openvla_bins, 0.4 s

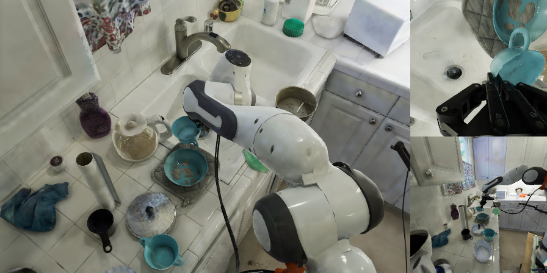R -18 -44 1135, -29 46 84, -90 17 -41, 4. Camera 1215, 0 -59 -81

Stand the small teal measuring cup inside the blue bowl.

128 134 124 129 125 125 0
